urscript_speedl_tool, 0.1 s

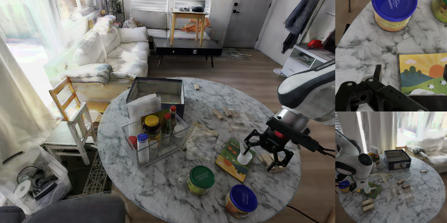R 359 511 351, -41 85 -33, -75 -11 65, 88. Camera 609, 4 63 78, 100 -6 0

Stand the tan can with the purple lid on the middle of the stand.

speedl(in_tool([0.038, -0.055, 0.054, -0.20, 0.57, 0.33]), a=5)
rq_move(0)
